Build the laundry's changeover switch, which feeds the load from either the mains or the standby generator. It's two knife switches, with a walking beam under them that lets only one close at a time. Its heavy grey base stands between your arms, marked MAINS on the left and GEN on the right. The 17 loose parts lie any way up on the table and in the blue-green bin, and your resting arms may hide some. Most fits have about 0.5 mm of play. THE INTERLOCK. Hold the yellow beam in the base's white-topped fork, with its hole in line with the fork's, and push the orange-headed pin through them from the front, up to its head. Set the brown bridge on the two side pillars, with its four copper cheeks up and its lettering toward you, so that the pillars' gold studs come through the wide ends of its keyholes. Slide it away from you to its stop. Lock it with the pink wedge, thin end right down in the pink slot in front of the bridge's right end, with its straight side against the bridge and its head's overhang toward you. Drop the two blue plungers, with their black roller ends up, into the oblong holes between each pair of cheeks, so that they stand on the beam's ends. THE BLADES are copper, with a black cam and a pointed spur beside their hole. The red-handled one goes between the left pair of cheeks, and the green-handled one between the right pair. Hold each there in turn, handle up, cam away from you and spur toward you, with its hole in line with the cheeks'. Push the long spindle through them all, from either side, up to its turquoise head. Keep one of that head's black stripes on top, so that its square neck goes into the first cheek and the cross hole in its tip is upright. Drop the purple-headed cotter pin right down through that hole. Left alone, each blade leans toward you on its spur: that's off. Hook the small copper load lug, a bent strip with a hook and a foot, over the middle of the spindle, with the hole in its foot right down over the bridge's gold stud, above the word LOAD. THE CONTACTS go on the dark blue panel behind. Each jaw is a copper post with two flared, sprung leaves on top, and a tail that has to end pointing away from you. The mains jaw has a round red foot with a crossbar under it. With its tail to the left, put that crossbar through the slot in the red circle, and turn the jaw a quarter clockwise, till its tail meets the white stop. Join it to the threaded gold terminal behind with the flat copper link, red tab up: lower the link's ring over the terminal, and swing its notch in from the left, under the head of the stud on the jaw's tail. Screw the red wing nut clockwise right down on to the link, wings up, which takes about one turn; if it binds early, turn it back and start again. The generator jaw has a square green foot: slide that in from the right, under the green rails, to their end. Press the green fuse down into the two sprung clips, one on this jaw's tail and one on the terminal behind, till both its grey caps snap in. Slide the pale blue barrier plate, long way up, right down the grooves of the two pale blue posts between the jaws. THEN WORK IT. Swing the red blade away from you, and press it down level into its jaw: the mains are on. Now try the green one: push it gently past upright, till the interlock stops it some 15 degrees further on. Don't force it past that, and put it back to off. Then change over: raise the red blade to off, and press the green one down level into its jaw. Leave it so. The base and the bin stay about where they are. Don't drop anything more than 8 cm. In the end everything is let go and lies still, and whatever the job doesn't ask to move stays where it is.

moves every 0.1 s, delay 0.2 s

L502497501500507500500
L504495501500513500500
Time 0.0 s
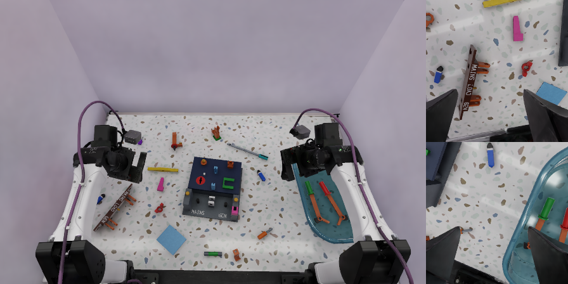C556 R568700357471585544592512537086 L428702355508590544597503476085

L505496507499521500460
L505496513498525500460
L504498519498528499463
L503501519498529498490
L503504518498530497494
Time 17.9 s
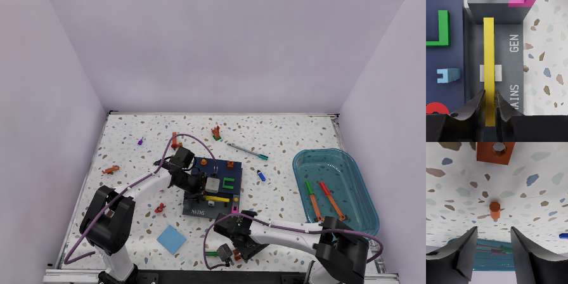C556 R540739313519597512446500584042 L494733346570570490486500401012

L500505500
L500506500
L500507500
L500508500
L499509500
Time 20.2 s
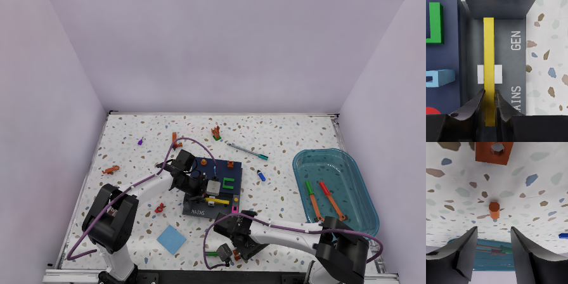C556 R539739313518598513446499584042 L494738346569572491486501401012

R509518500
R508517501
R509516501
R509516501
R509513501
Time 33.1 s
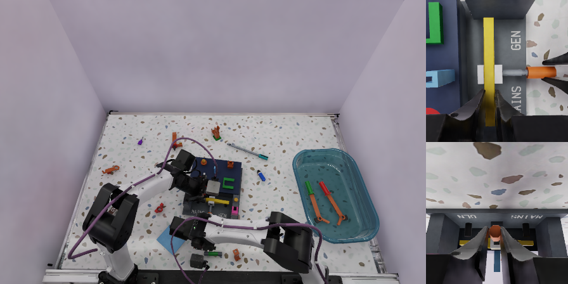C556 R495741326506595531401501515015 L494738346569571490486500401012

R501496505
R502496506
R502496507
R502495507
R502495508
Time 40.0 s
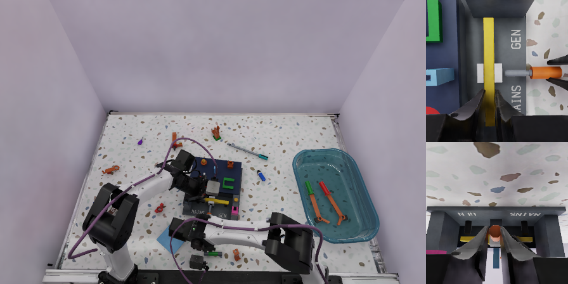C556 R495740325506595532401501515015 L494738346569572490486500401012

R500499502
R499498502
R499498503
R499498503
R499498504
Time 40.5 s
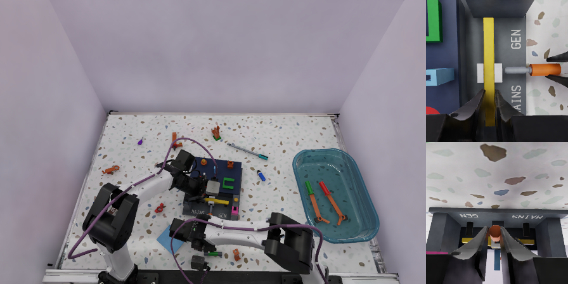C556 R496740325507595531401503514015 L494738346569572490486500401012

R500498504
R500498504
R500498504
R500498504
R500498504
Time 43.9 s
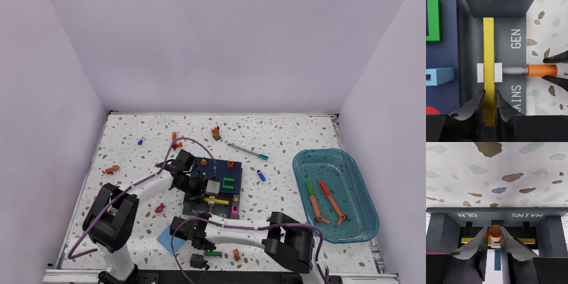C556 R496740326506595532401501516015 L493738346569572490486500401012

R499497499
R499498499
R499498499
hold
hold
hold
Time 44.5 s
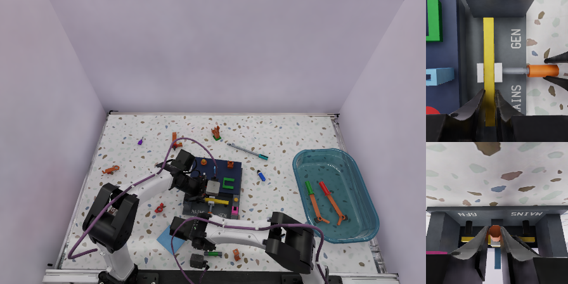C556 R496740326505595532401500516015 L493738346569572490486500401012

hold
R498499499499498500490 L501499500499500499490
R497499498 L502499500
R497499498 L502499500
R497499499 L503499500
R497499500 L502499500
R497499501 L502499500
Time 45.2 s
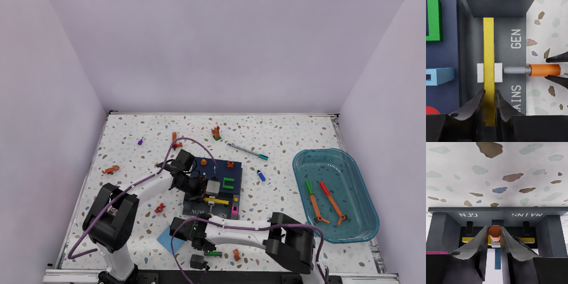C556 R496740325506595531401501515015 L494738346569572490486500401012

R498499501
hold
hold
hold
hold
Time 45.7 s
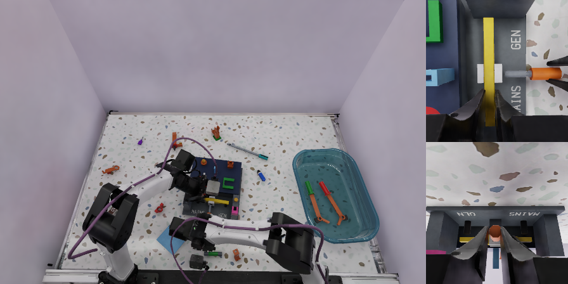C556 R495739325505595531401500514015 L494738346569571490486500401012

hold
L499502501
L499502501
L499502501
R501501500 L498503500
R502501500 L498504500
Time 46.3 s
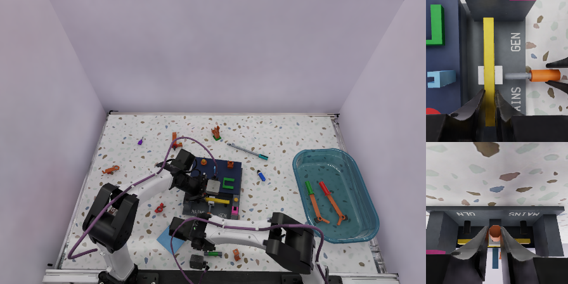C556 R495739325505595531401500514015 L494737346570571490486500401012

R502501500 L497505500
R502501500 L497506500
R502502500 L498506500
R502501500 L498506500
R502501500 L498506500
R502501501 L498506500
R502501501 L498506500
R502502502 L498505500
R502502502 L498504500
R501501503 L498503500
R501501503 L498503499
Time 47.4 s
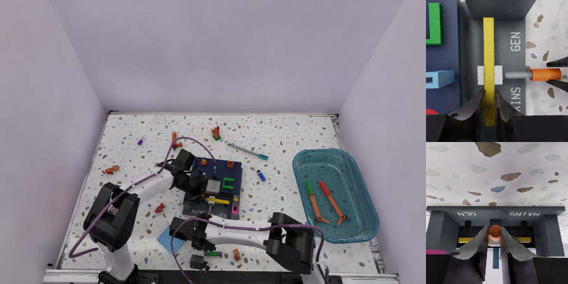C556 R495739325505595531401501514015 L494738346570571489486499401012

R501501503 L498503499
R501501503 L498503499
R501501504 L498502499
R501501504 L498501500
R501501504 L498501500
R501501504
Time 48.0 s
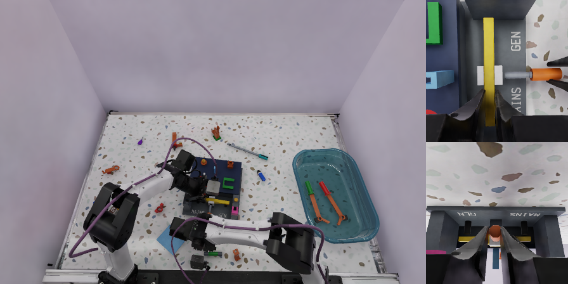C556 R495740325505595531401501513015 L494738346570571489486499401012

R501501504
R501501504
R500501504
R500501504
R500501504
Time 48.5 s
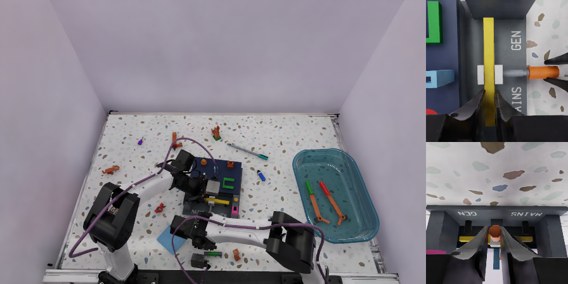C556 R496740326505595530401501513015 L494738346570571490486500401012

R500500504
R500500504
R500500504
R500500505
R500500505
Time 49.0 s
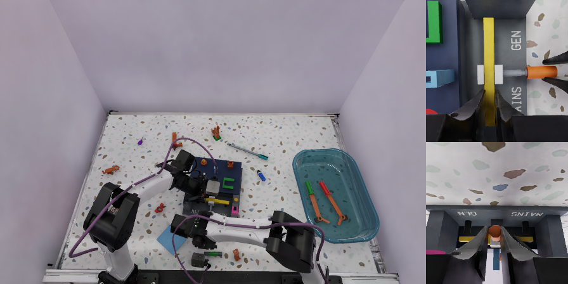C556 R496740326505595530401501513015 L494739346570571490486500401012

R500500505
R500500505
R500500506
R500500506
R500500506
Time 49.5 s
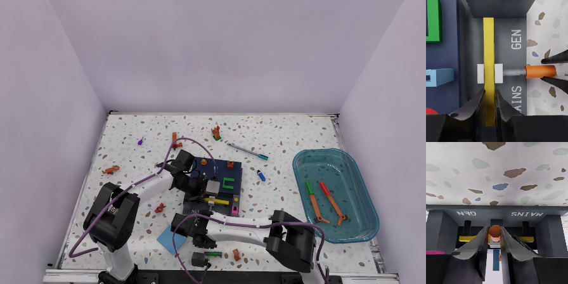C556 R496740327505595530401501513015 L494739346569571490486499401012

R500500505
R500500505
R500500506
R500500506
R501500508
R501500510
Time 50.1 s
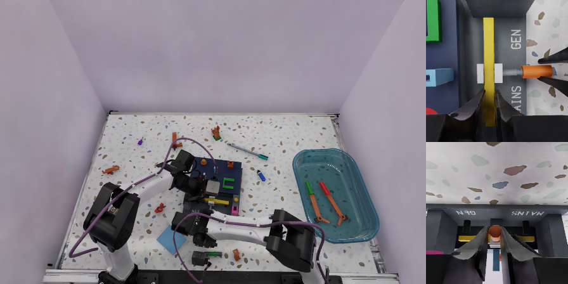C556 R496740328505595530401501513015 L494739346569571490486499401012

R501500510
R500500500500500500490 L500500500
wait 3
R500501499501501500490 L500499500
R499501498502502500490 L500498500
R499501499502502500490 L501497500
R499501499 L501496500
R499501500502502500490 L501496500
R499501499502502500490 L501496500
R499501500502502500490 L501496500
R500501501502502500490 L502496500
R501501502 L502496500
R501501503 L501495500
R502501503 L501496500
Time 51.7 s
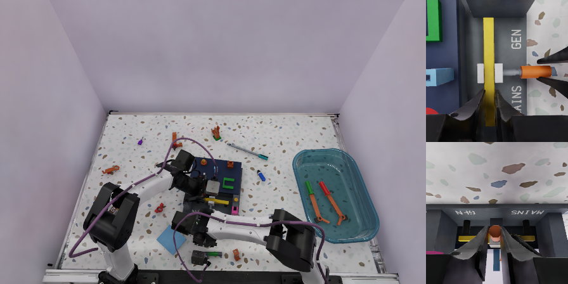C556 R496740328504595530401500515015 L494739346569571490486499401012

R502501504 L500497500
R502501504
R502501504 L500499500
R502501504
R502501505 L501500500
R501501505
R501501504 L502499500
R501501505 L502499500
R501501505 L502498500
R501501506 L501498500
R501501506 L501498501
R501500506 L500498501
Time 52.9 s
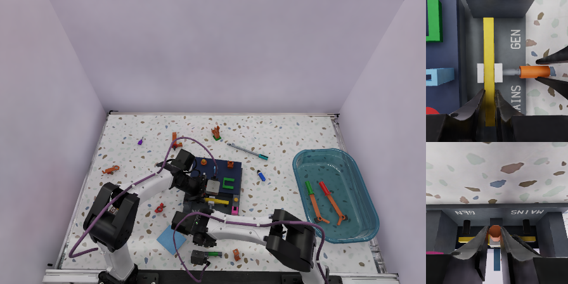C556 R496740328504595530401500515015 L494738346569571489486499401012

R502500506
R502500506 L500499500
R502500506
R502500508
R502500511 L500500500
R503500513
R502500514
R502500509
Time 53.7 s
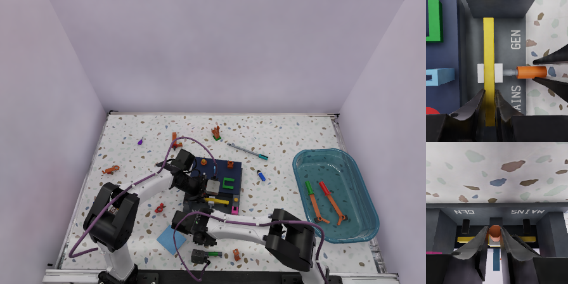C556 R496740330504595531401499515015 L494738346569571489486499401012

R500500504
hold
hold
R501500502 L500500500501500500516
R502500504 L500500500501500500516
R502500506 L500500500501500500515
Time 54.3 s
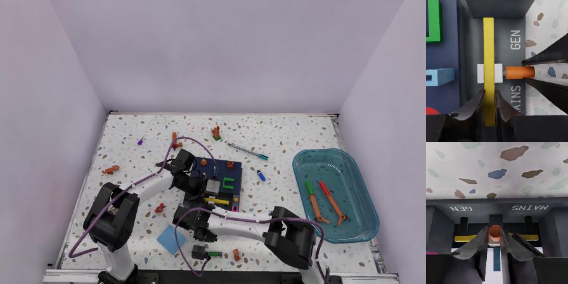C556 R496740333504595532401499515015 L494738346569571489486499401012

R501500506
R501500506
R501500506 L501499502
R501500508 L501499502
R501500510 L501499502
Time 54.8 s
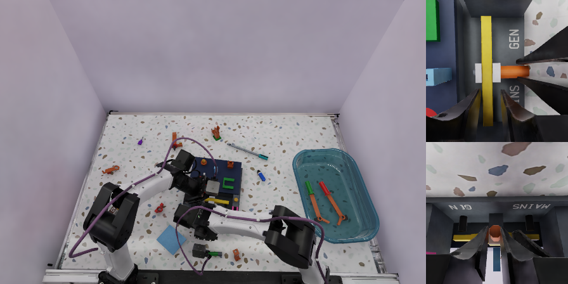C556 R497740334504595532401499514015 L493738345569571489486498401026

R502500511 L501499502
R502500513
R503500515
R503500516
R503500518
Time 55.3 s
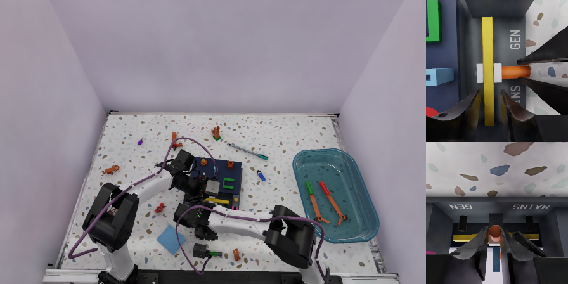C556 R497740334505595531401500513015 L494738346570571490486499401026

R503501520
R503501520
R503501520
R503501520
R503501520
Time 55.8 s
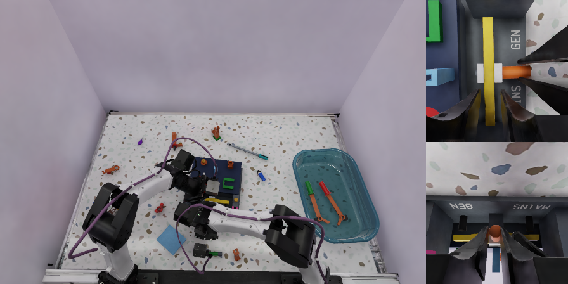C556 R497740334505595530401501513015 L494738346570571490486500401026

R503501520
R503501520
R503501520
R503501520
R502501510501501500490
R501501500500500500490
R501501500500500500516
R501501501500501500516
R501501501500501500515
R500502498
R498503496497500501500
R498504494497499501500
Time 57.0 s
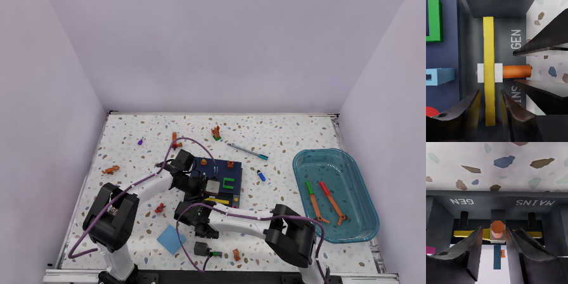C556 R498739336506594533401502513029 L494738346569571490486500401027

R498504494496499501500
R498500494497499502500
R499496494497500502500
R500488494
R501480493
R499471488497500503500
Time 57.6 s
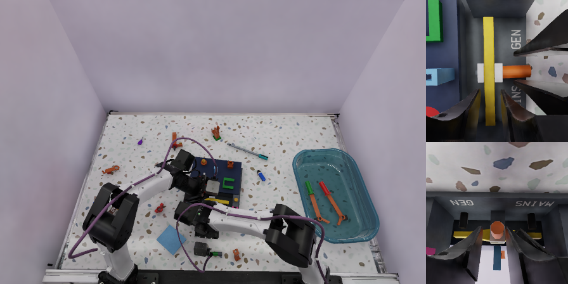C556 R497740335506595531401502513029 L494738346569571490486500401027

R498462484495501505500
R502464471489504509500
R507471458485506511500
R510481458485506510500
R519490453483508509500
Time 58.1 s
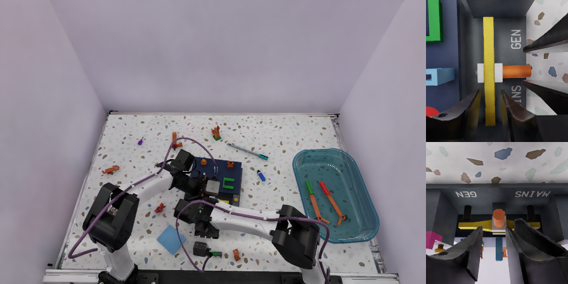C556 R498732331501597525401497516029 L494738346569571490486500401027

R526496452481511508500
R523498460484510506500
R522491474489514509500 L501497500501500499500
R521486487493519510500 L501493501502500498500
R526485500496523511500 L502485502505500495500
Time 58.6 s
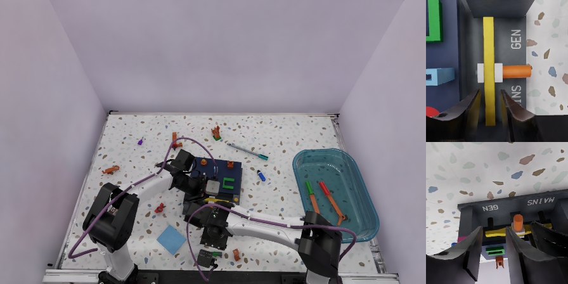C556 R504729320494599511404491528029 L494738346569571490486500401027

R524481511499526512500 L503478502508501493500
R523481519501528513500 L497473500508499495517
R521482521502528512500 L490472499506496497517
R520484519503526512500 L480472501502492503512
R519484518503524511500 L470474504498488508500
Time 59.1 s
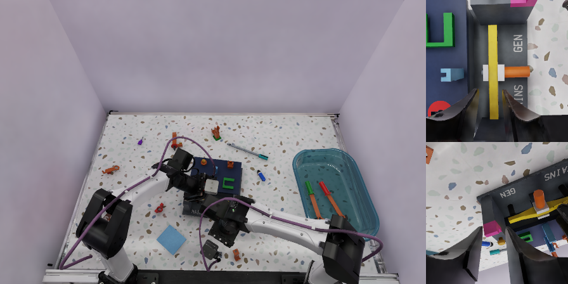C556 R514724324486598513418481554029 L494730347573568497486510401043

R515487514503520510500 L468480504495486510500
R514487513503519509500 L466477507496484511500
R515488513504519509500 L464475507496483511500
R516488513504519509500 L463474507497482511500
R519486515505521510500 L458477508497480512500
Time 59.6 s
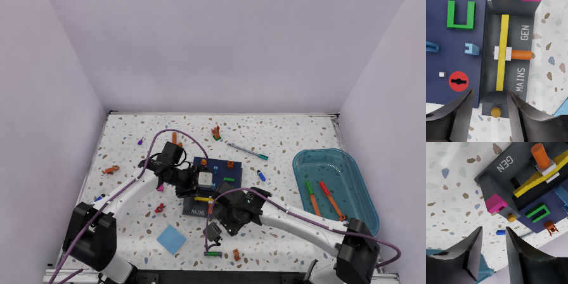C556 R520720330482596520436473572029 L485720350567574507499511401043

R521484517505523511500 L453484507497478514500
R516487513505518509500 L461492504496482512500
R518486513505520510500 L459498504496480512500
R519486513505521511500 L456501504497479513500
R515489510504517509500 L464501503497482510500
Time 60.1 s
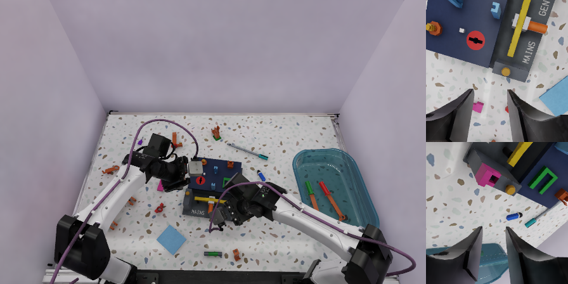C556 R528716336480594529458465584029 L471713353554582519518511402043

R518487512506520510500 L459501502498480511500
R518486512506521511500 L456503501497479512500
R515489509505517509500 L464504500497482510500
R518486512506519511500 L459505497497481511500
R520486512507521511500 L456506495496479512500
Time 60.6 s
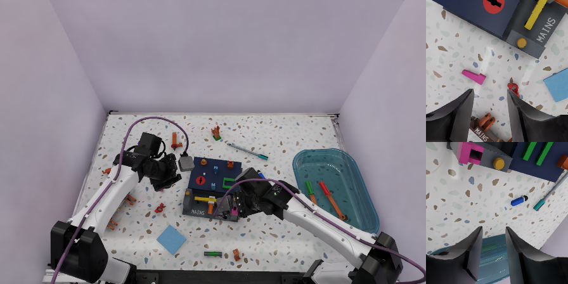C556 R536712339479590537481459589029 L458712355538588529537514408043

R516490509506517510500 L463505495497482510500
R519489510506519511500 L458506492496480511500
R519489511507520511500 L456507489496479512500
R515491509506517510500 L463508489496482510500
R517491510506518509500 L458507488496480512500
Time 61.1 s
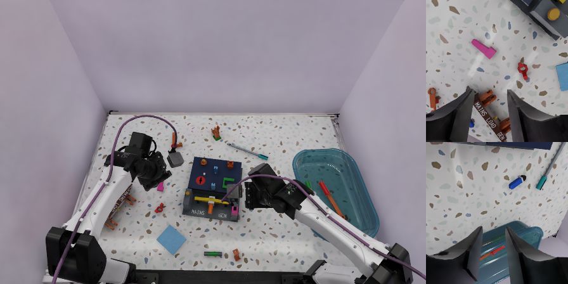C556 R543709342480587546504454589029 L446712355522591534552519416043

R518492509506518510500 L456507487496479513500
R514494508505515508500 L463507489497482511500
R509495506504510506500 L459510487497480511500
R500495504504505504500 L457511487498478512500
R497496503504502504500 L451518485499475514500
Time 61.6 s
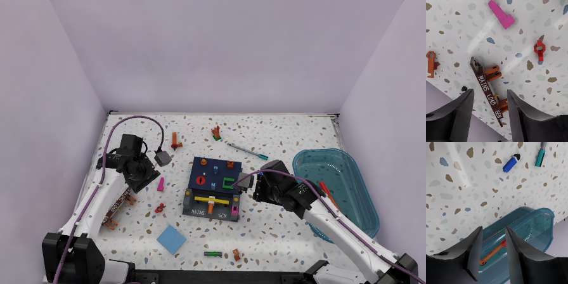C556 R551707345484584552524452585029 L433713353504593536564525428043

R497496503504502503500 L449522486500474515500
R497496503504501503500 L460519490501480512500
R498496503503501503500 L464521492502481511500
R498496502502500502500 L468522493503483510500
R499498501 L472524492503484508500
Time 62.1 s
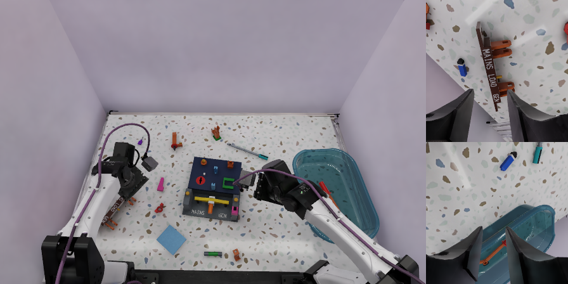C556 R551707345484583554526451583029 L419719347484594531576532443043

L478524495502488506500
L484521500502491505500
L489520502502494504500
L491519502501495503500
L491519500499495503500
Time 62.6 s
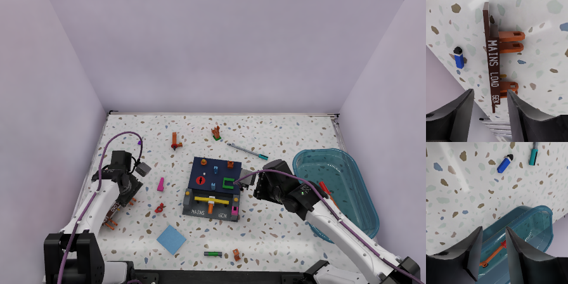C556 R550706346483582555527450582029 L413727344476592530579536451043

L492518499498495502500
L492519498497496502500
L493519496496496502500
L493519496496496502500
L494519495496496502500
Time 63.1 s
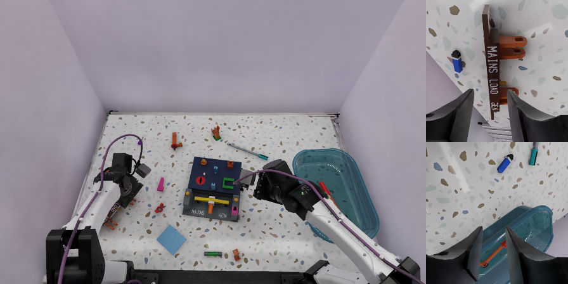C556 R550706346483582555527450582029 L412731344475592530580537452043

L494516496497496502500
L494513496497497502500
L494510497498497502500
L494510497498497502500
L494510496498497502500
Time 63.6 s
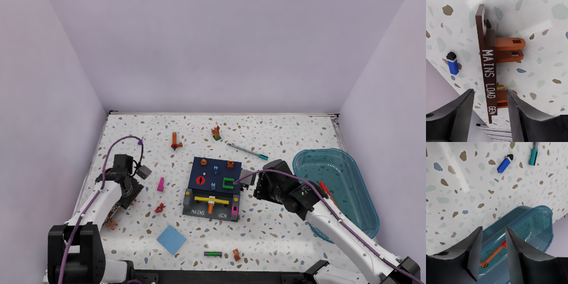C556 R550706346483582555527450582029 L412733344475593528580536452043

L494510496497496502500
L494508496497497502500
L496505498498497502500
L498501499
hold
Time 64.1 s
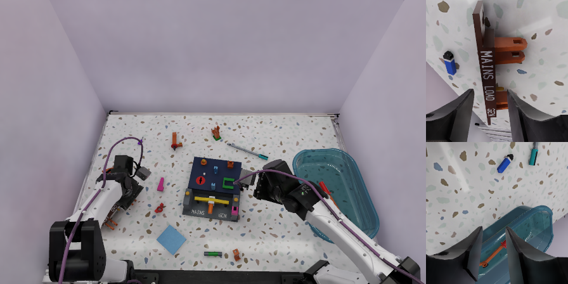C556 R550706346483582555527450582029 L411735343474593525580536452043

hold
hold
hold
L499507502501501500500
L497513503
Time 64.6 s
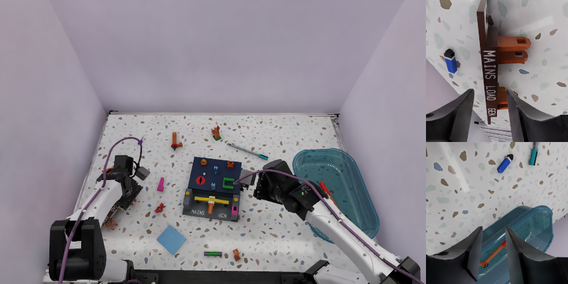C556 R550706346483582555527450582029 L410735343472593525581537454043

L496517504
L496513506
L496510508
L496507508502503500500
L496508507501503500500
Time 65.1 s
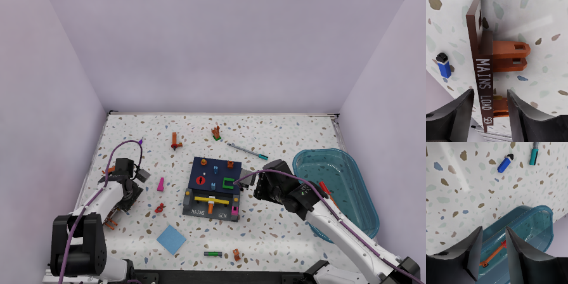C556 R551706346483582555527451583029 L409740343472593525581537455043

L496509506501503500500
L498506506500503500500
L498505505500503500500
L498505505500503500500
L498503504501503500500
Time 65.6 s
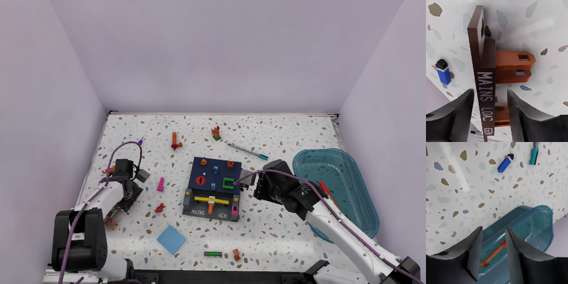C556 R551706345483582555527451583029 L408743344472592525581537455043

L498502503500503500500
L499501502500503500500
L499500503500503500500
L499500503500503500500
L499500502500503500500
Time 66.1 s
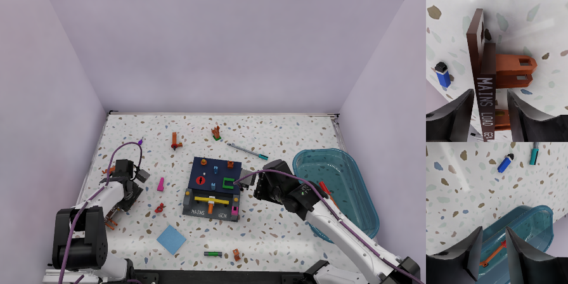C556 R551706345483582555527451583029 L408744345471592526581538456043

hold
hold
hold
hold
L501501500500500499460
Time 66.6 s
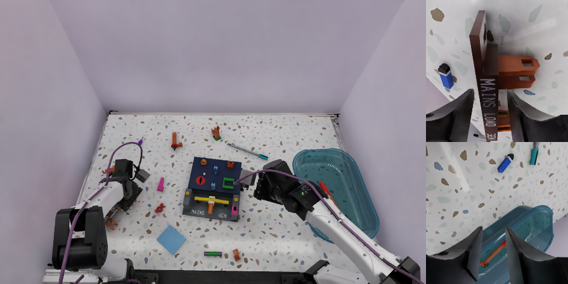C556 R551706345483582555527451583029 L408744346472592527580538454043

L501500499500500499460
L500500500500500499470
L500500499500500500483
L500500499499500500482
L500500499499500500482
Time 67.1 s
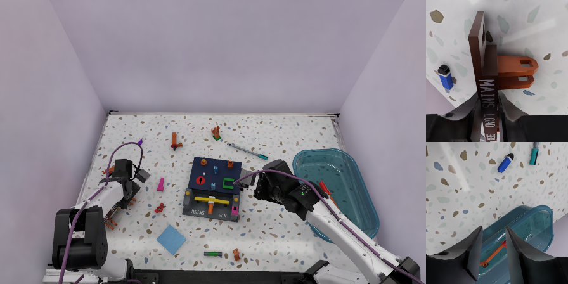C556 R551706345483582555527451583029 L408744346472592527580538453018

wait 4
R493497501501500504500 L500496499
R488494502501500509500 L500493498
R477491505500501515540 L500485497500499500490
R467488508499502521540 L500477496
R457486513498502526535 L505468500505492498490
R449484518496503530509 L508460507510486497490
R444482522495503532505 L514455515516479495490
R442481523494503533500 L518456518519476494490
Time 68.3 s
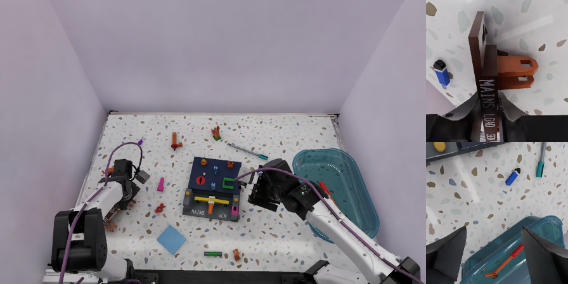C556 R542706345469580551535460585075 L409741344473593525582536456018

R443479522493502533500 L523460516519474492490
R443477521492501533500 L523462513518473492490
R442476520491500533500 L523461513518472491490
R442476520491499533500 L523459514519472490490
R444478518490498533500 L522459514520472489490
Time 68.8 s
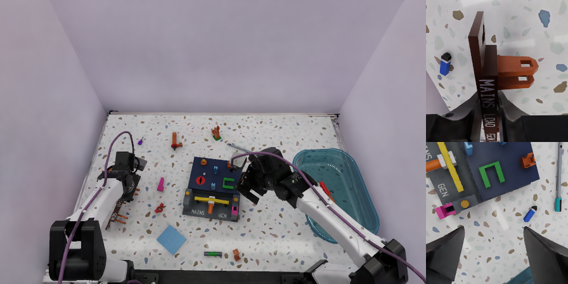C556 R526704350446572543547484587075 L416732349475591534593532483018

R445479517489497532500 L522460514521473488490
R448480516488495532500 L521463514520473487490
R449481515488494531500 L521465514520474486490
R452482512488493531500 L520467515520475484490
R455483509487492530500 L519469515520476483490
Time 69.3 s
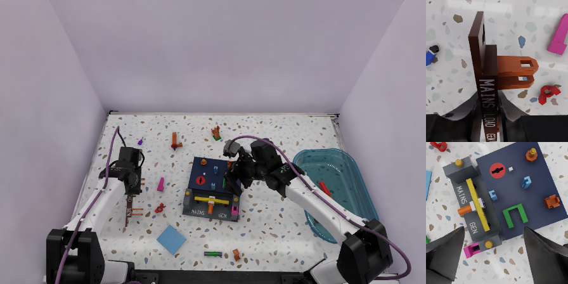C556 R510705354425559531547514587075 L425725352477588541597519514018

R458484507487490529500 L519470516521476481490
R462488505486490527500 L520472517521477480490
R465501506487492520500 L521474518521478479490
R466510508489495514500 L521478517520479478490
R468513506492496508500 L520480516519480477490
